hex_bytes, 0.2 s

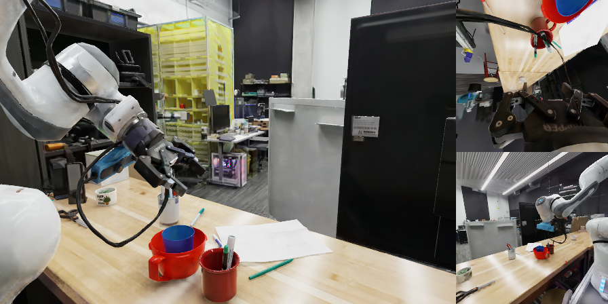R -66 178 537, 76 63 -16, 32 -14 94, 84. Camera 442, 0 21 98, 100 1 0

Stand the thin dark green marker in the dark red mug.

8008018087F97FF7F4000
